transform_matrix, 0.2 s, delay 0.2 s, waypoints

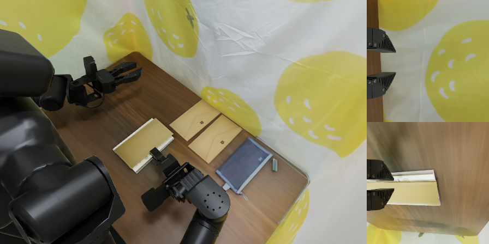R 263 -114 44, 17 77 -62, 2 62 78, 15. L 458 187 134, 98 -9 -17, -10 -100 0, 38. Camera 57 -451 838, 40 38 -84, 68 -73 -1
right matrix: -0.985 0.023 0.173 0.263 0.149 0.625 0.766 -0.114 -0.091 0.780 -0.619 0.044; gripper: 0.015
left matrix: 0.169 -0.096 0.981 0.458 -0.018 -0.995 -0.094 0.187 0.985 -0.002 -0.170 0.134; gripper: 0.038

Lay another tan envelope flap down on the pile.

right matrix: -0.977 0.193 0.086 0.319 0.187 0.597 0.780 -0.136 0.099 0.779 -0.619 0.076; gripper: 0.084
left matrix: 0.168 -0.092 0.982 0.458 -0.017 -0.996 -0.090 0.186 0.986 -0.002 -0.169 0.134
